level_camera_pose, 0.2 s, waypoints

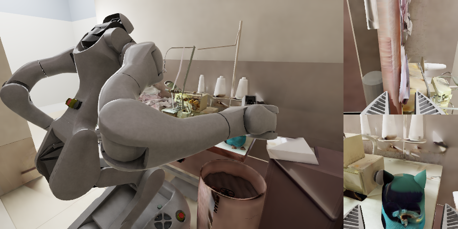R 300 298 690, 21 41 89, 97 0 -23, 119. L -253 443 992, 82 1 57, 1 -100 0, 38. Camera 443, 0 34 94, 100 0 0
R575574423521541589597500477119 L437611498582501557501400500038

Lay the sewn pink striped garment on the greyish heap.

R575574423521541589597500477120 L440610501582501557501400500040
